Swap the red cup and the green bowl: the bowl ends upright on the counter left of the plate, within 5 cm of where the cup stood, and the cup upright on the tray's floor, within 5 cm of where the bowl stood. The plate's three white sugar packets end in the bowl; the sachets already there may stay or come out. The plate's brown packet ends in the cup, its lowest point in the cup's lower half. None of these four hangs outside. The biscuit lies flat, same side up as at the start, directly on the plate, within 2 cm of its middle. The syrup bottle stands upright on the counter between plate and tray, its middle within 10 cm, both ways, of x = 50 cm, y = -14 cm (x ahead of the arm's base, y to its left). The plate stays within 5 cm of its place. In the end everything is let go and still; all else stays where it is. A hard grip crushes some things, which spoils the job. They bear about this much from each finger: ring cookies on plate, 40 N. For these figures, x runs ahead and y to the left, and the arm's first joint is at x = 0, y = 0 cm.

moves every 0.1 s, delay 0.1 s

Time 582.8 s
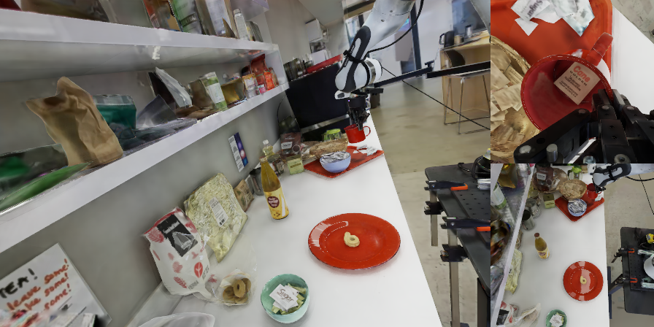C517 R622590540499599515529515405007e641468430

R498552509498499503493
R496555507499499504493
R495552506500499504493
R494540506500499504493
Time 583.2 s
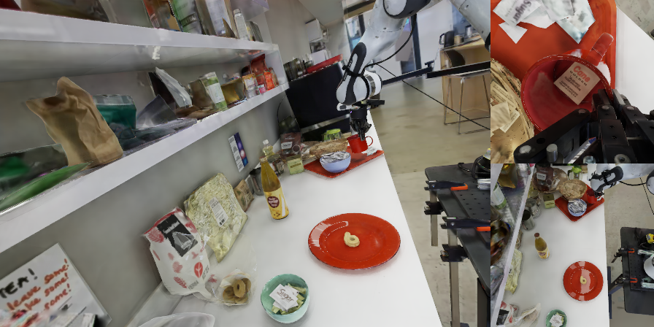C517 R623608541500599513527512405007e637476438

R494528506500499504493
R494516507501498504493
R494509506501498504493
R495506503500498504493
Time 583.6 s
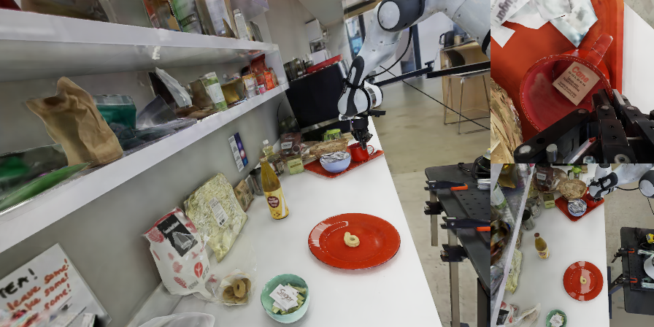C517 R623616542500599514527513405007e636482442

R495505501499498504493
R496505500499498504493
R496505500499498504493
R496505500499498504493
R496505500499498504493
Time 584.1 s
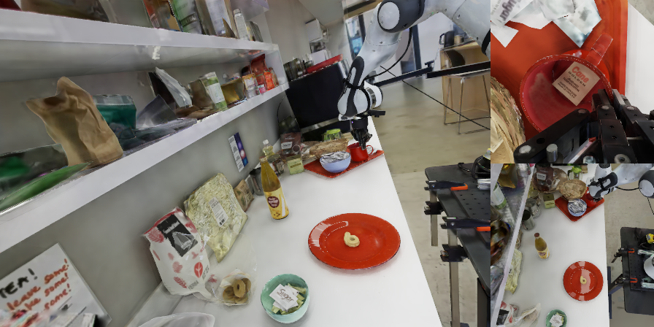C517 R623616543499599514527514405007e636482443

R496505499499499503493
R496505499
R496504499
R496504498
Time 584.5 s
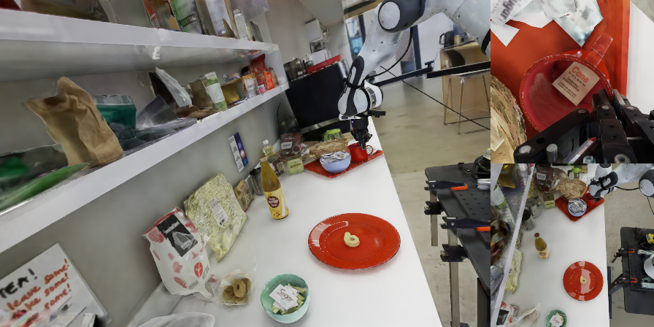C517 R623616543498599514527514405007e637482443

R497504498
R498503498
R498503498
R498503498
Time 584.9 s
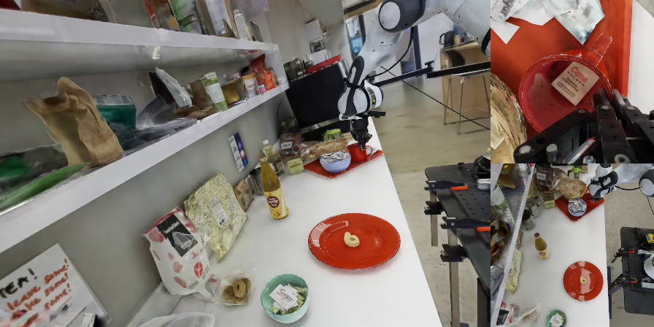C517 R622617543497599514528514405007e637482443

R499503498
R499503498
R499503497
R499503497
R499503497
R499503497
R499503497499499500521
R499502497499499500521
R499502498499500500520
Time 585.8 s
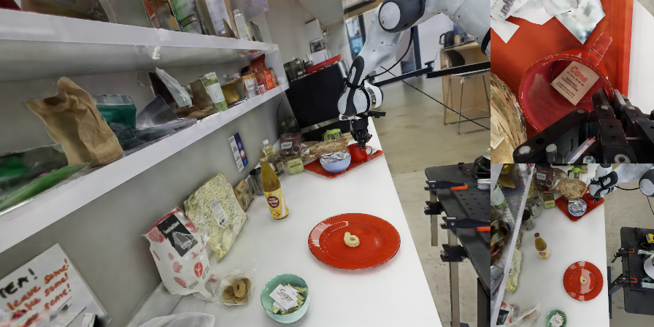C517 R622618542496599513528513405018e637483444

R501496501500500500510
R502479504
R502466504
R501451500501503502500
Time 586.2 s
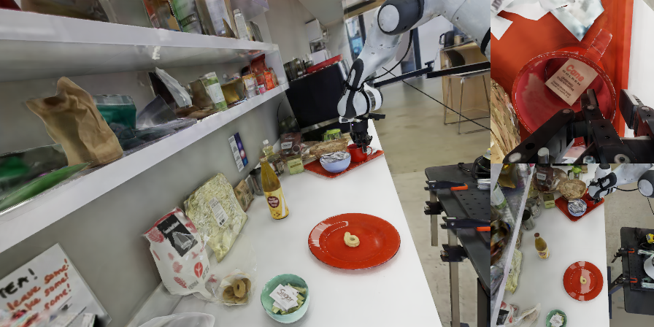C517 R621619543496599513528513405028e637483444

R500440494499505503500
R494435484498509505506
R487435475498512506506
R474443460497514507507
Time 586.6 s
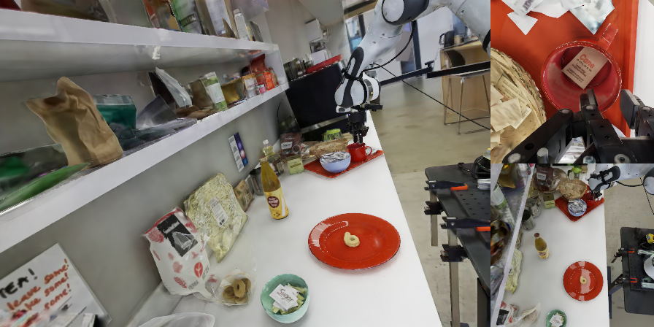C517 R619603546492599515523517404034e639476438

R462453448497515507500
R448460436497516508506
R439465428497517509500
R436465426497517509506
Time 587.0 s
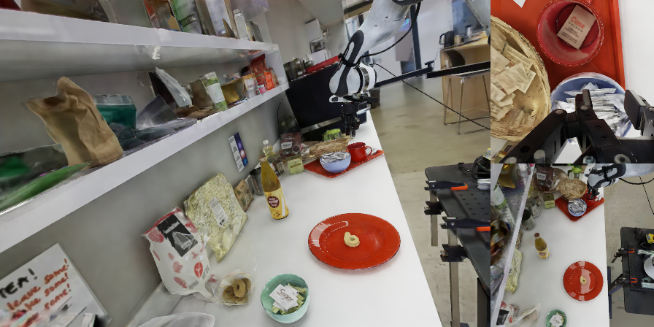C517 R606592537487598515511516402039e639469430

R437465427498518510500
R440465428499518510507
R442465429499519510500
R443465430499519510507
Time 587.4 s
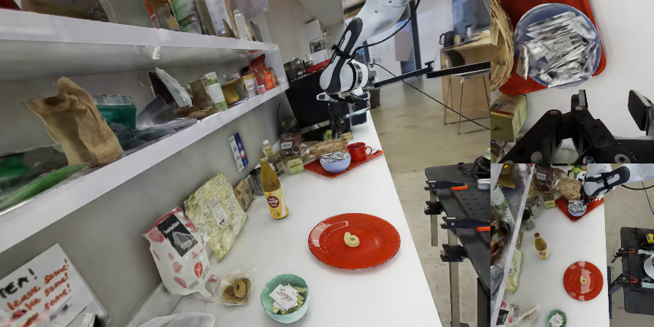C517 R584584519479597515495515401047e638462418

R442466431499519510500
R442466432499518510508
R443467433499518510500
R444467434499518509507
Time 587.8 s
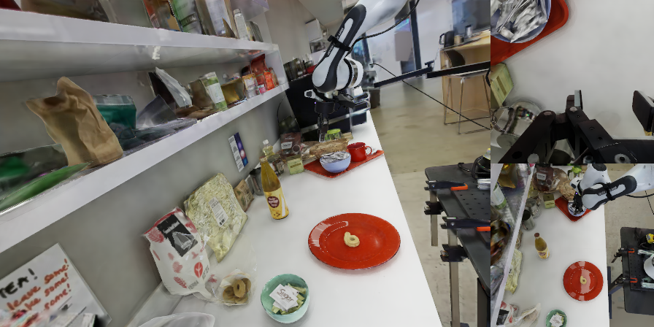C517 R559574499470594519476511404056e639457407

R445468435500518509500
R445468437500518509515
R444469437500518509511
R442472443499518510510
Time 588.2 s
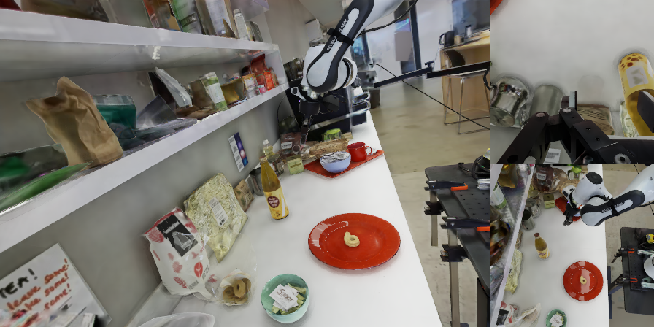C517 R540566484466591523462509408067e639455401

R438474449499518510500
R440480463499517509500
R440485476499516508500
R450493489499513507500
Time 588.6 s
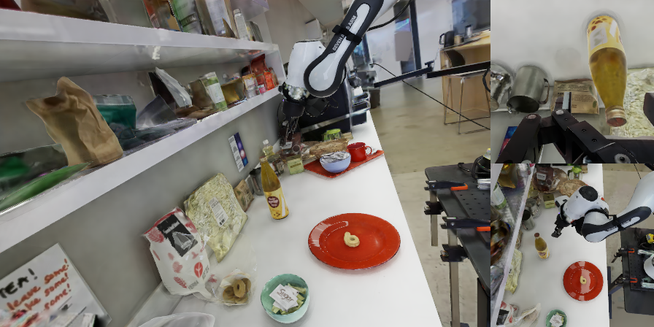C517 R521559468461588528448504415072e636455398

R458499498500510505500
R474502503500507503500
R486502505501505502500
R495500504501504501500
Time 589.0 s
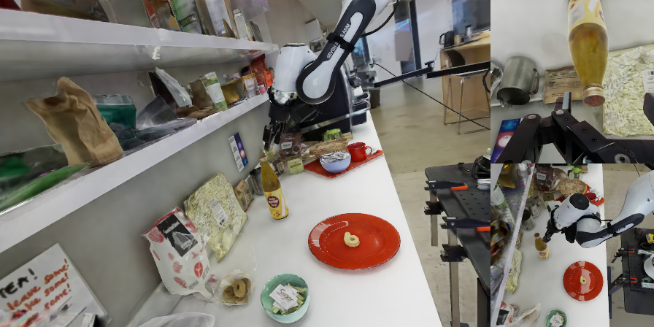C517 R509558465459586530441500419072e631458400

R499499503501503500500
R501498501
R501498500
hold
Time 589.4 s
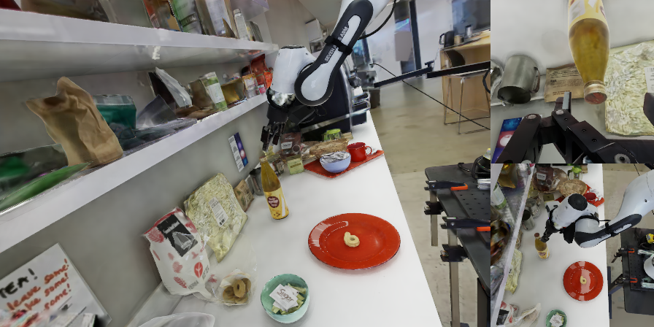C517 R508558467459586531440500420072e629458400

hold
hold
hold
R502500500
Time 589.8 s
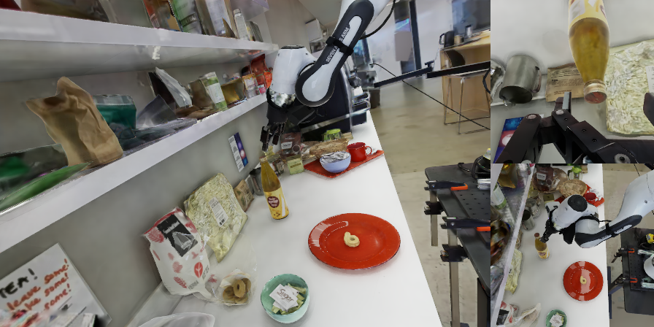C517 R508558466459586532439500421072e629458400

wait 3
R498506503
R494513506
R489523511
R483530515
R479534517
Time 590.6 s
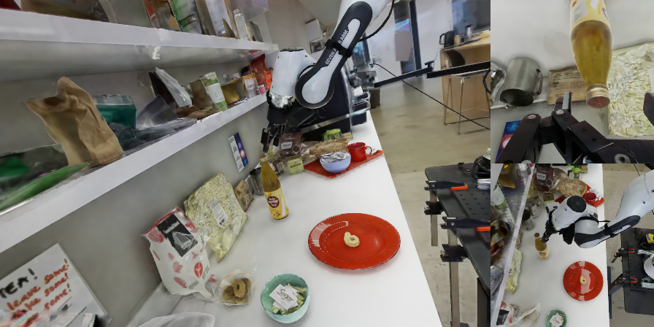C517 R508562468461586531439501421072e626460401

R476536518
R475535517
R475535517
R477530515
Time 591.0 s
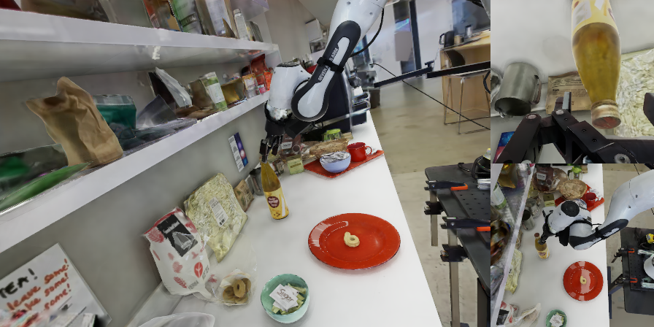C517 R503572471461587531439501421072e619465405

R479526514
R484517510
R488509508
R491504506501500503484
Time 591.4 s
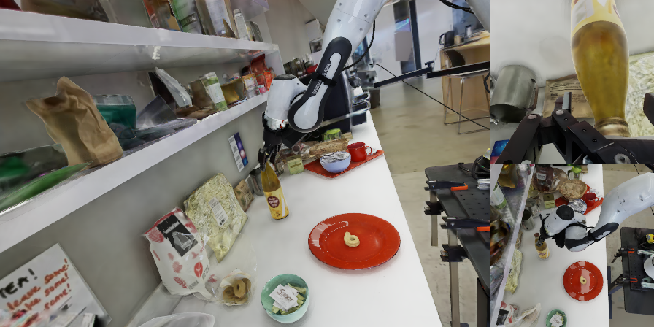C517 R500578474461587531439501421072e614469408

R493501504501500503484
R495501503501500502478
R495502503500500502488
R496502502500500501460
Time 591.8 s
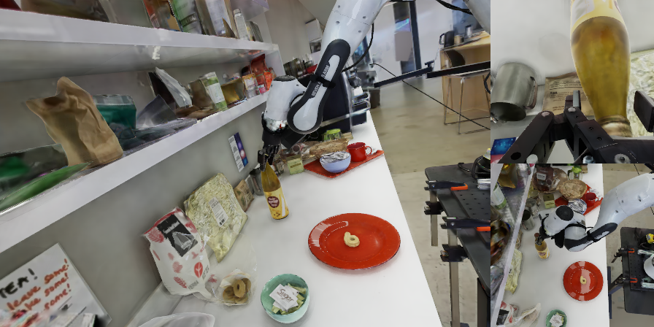C517 R499578474460586532439501421048e614469409

R497502502500500501460
R498502501500500501460
R499501501500500501460
R499501501500500501460
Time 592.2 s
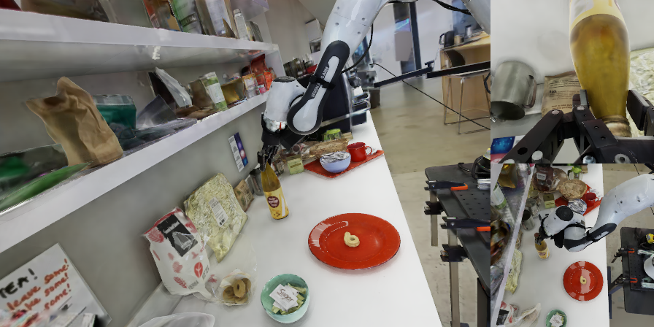C517 R498578475460586532439500421043e613470409

R500501501500500500460
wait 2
R500491500
R500481500
R501471500
R502461500
R511455499500505500490
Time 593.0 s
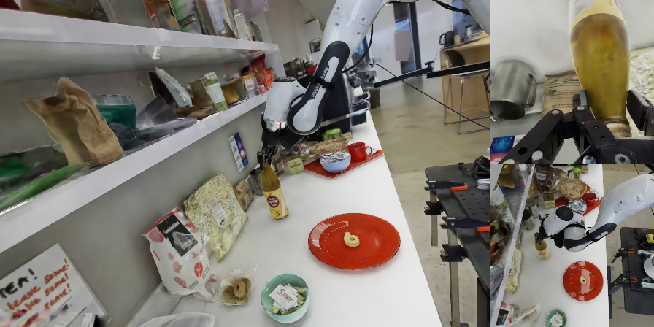C517 R498578475460586532439501421043e613470408

R519450497500511501490
R536448494501520501490
R551449489501527501490
R568454484501533501490
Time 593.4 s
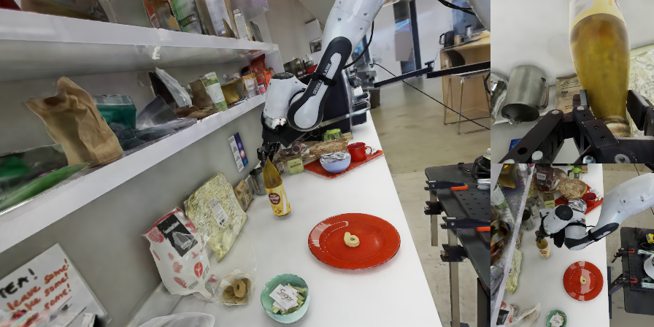C517 R504574476466586538427501432043e616467405

R579459481500536502490
R584464480500537502490
R585468481500537503490
R579472482500534503490
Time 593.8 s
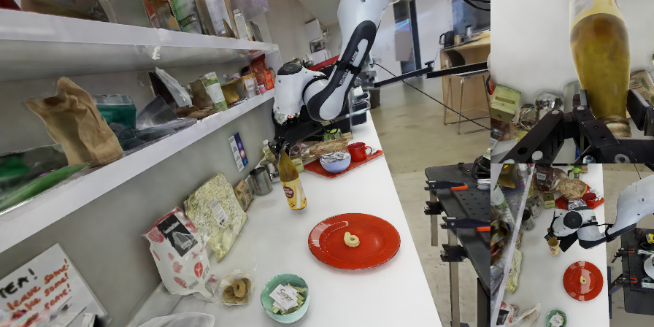C517 R521573473481586547409503459043e623461398

R571475483501531503490
R555478486501523503490
R542481489501516503490
R529484492502509503490
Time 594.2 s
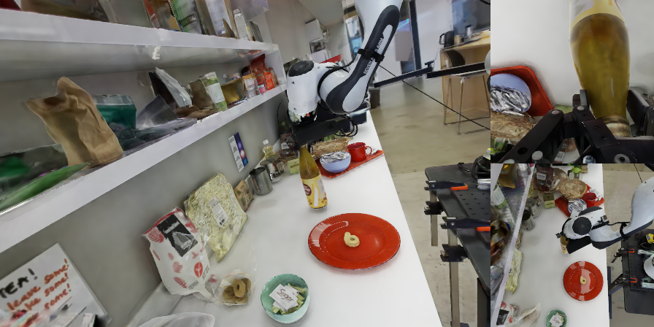C517 R541575469497586550400502490043e632456395

R522486495502504502490
R515482497502501502490
R510477498
R507475498
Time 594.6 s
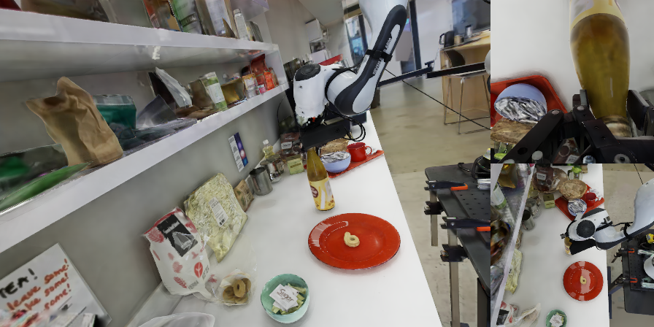C517 R545578468499586551400502495043e634456395

R506475498
R506475498
R505475498
R504475498
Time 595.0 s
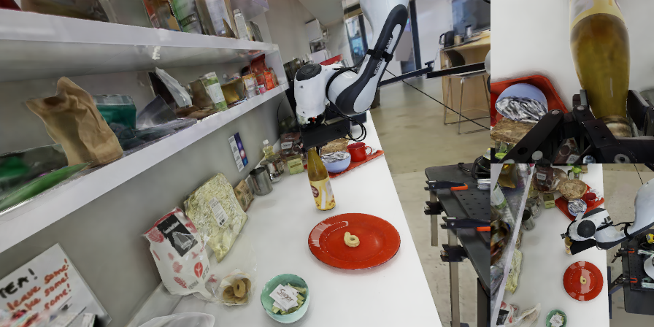C517 R546578468499586551400502494043e634455395

R502476499
R499478499
R498482500
R498489501
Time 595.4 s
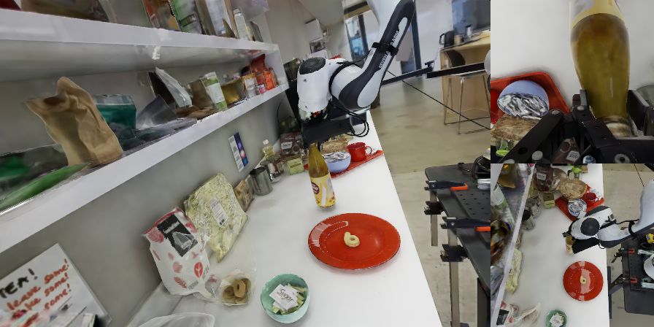C517 R547573467497586551400500494043e639454394

R498496501
R499501502
R499504502
R498504502
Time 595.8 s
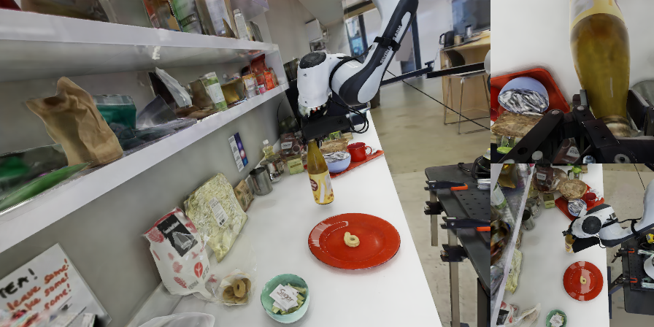C517 R547571467497586552400499494043e641453394

R497503502
R497502502
R497502502
R497502502
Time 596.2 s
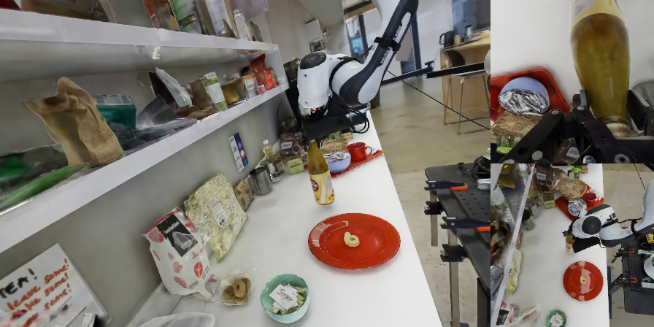C517 R547571467497586551400500494043e641453394

R497501502
R496500502
R496499502
R497499502
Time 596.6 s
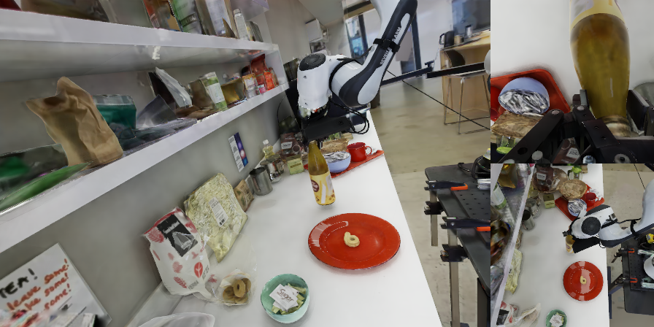C517 R547572467497586552400501494043e640454394

R498499501
hold
hold
hold
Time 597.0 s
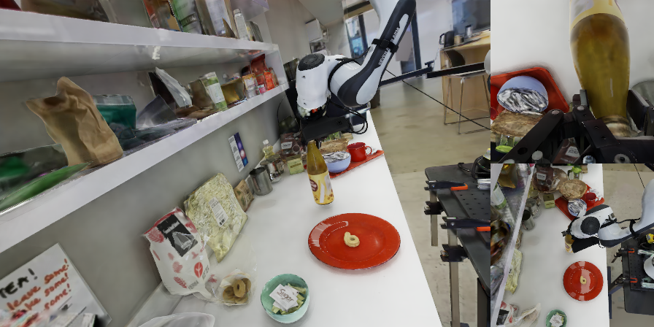C517 R546572468497585552400500494043e639454394

R500506499
R500511499
R500516499
R500518499
R500516500
R501513501
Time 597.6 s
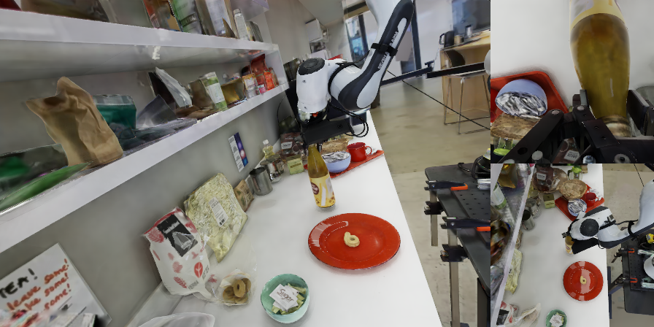C517 R546576467498586551400502492043e637455394

R501509502
R501507502501502502490
R501505502501502502490
R501503502500502502490
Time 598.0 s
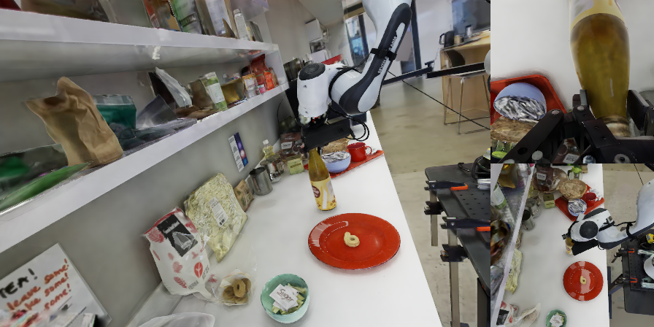C517 R546578467498586551400502492043e635455395

R501503502500502502490
R502503502500502502490
R502503502500502502490
R502503502500502502490
R502503501
R502503500
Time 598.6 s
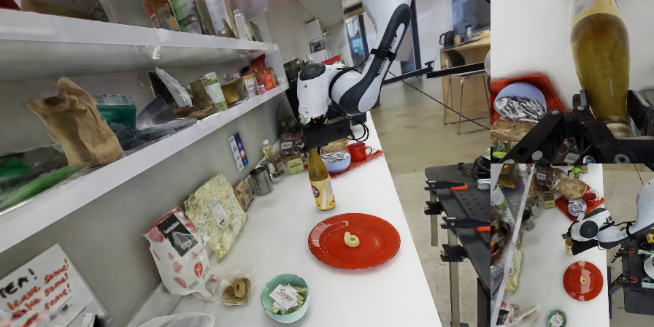C517 R546578467497586552400501493043e635455395

R502503499
R502503498
R502503498
R502503498
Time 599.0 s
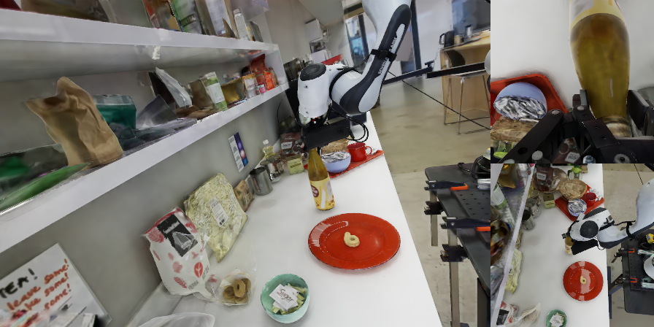C517 R546578468497585552400500494043e635455395

R502503498
R502503498500500500529
R502502498500500500529
R502503498499501500529
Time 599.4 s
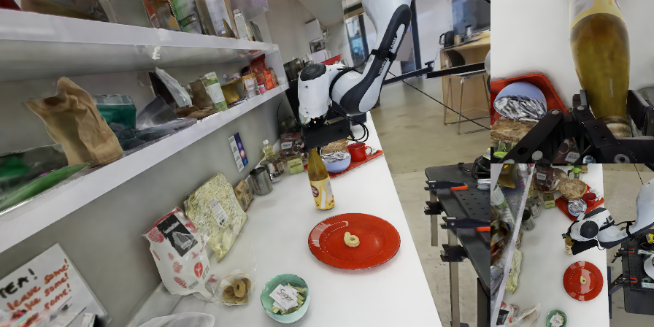C517 R546578468497585552400500494047e635455395

R504504498499501499521
R504505498499501499512
R504505497
R504497493
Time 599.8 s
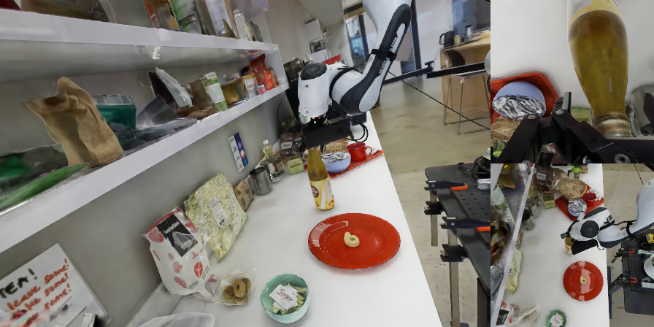C517 R546577468496585552400499494072e635455395

R504490489498500499500
R503475483497500499500
R504463476496500498500
R506456472496499497500
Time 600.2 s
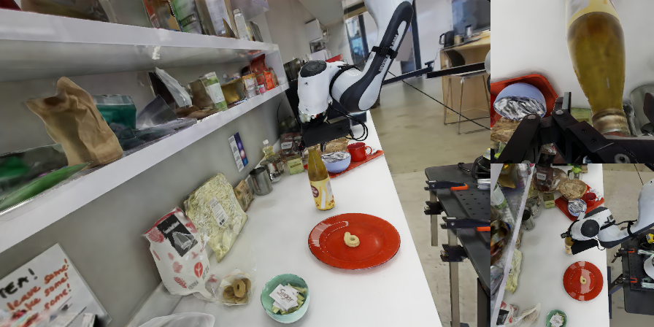C517 R545575467496586551400498495072e638454394

R507454469496498497500
R508462473496498497500
R509471476496498497500
R509484483497498497500
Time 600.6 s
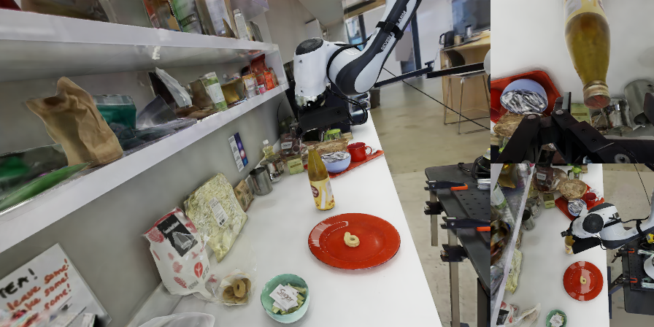C517 R545562461496587549400497496072e647452392

R507493488498498496500
R506499491498498496500
R504501492498498496500
R504500492498498496500
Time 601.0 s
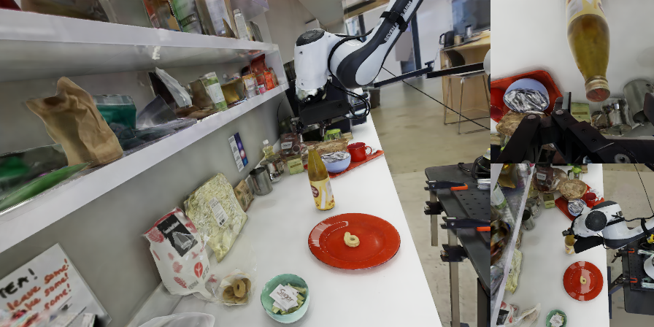C517 R546559459495588548400497495072e651452391

R503500493499498497500
R502499494
R501498496
R501499498
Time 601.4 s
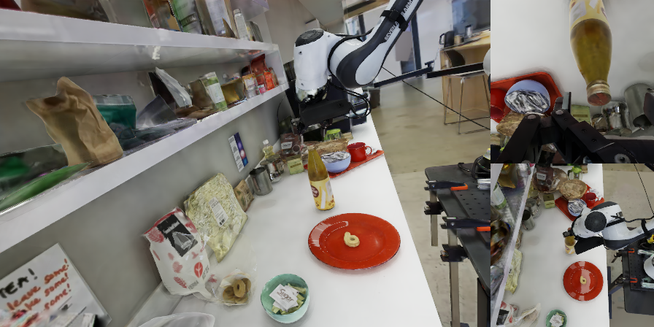C517 R547560457497588547400500494072e651452391

hold
hold
hold
hold
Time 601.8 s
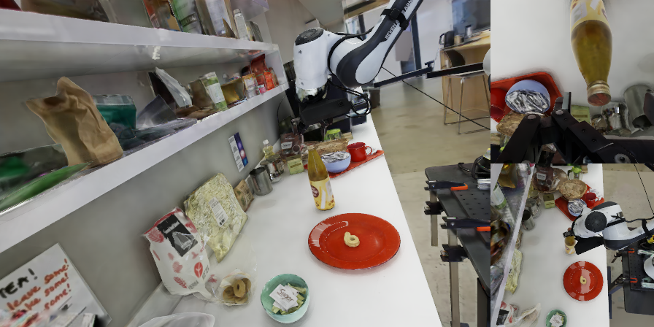C517 R547559457497588547400500494072e651451391

hold
hold
hold
hold
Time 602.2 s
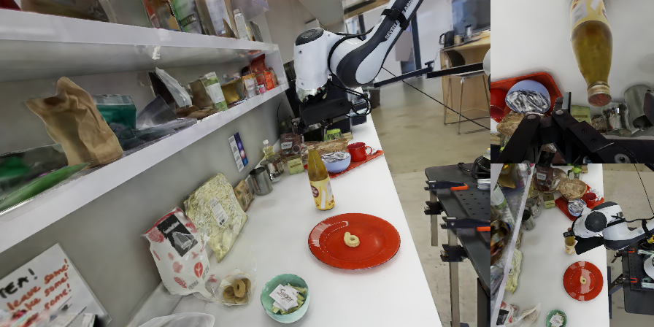C517 R547559457497588547400500494072e651451391

hold
hold
hold
hold
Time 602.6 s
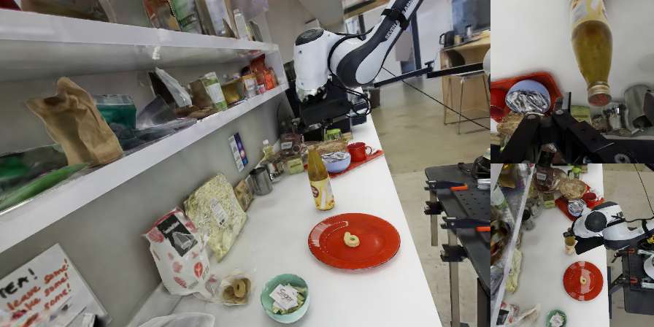C517 R547559457497588547400500494072e651451391

hold
hold
hold
hold
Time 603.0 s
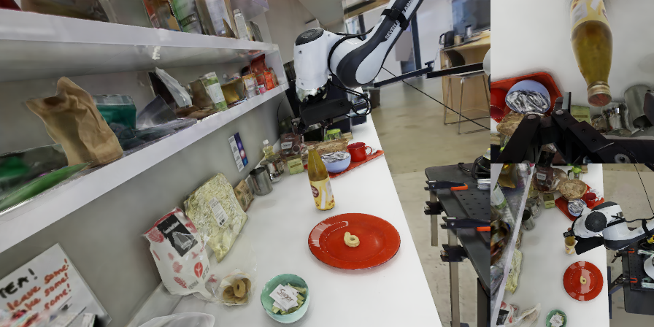C517 R547559457497588547400500494072e651451391

done
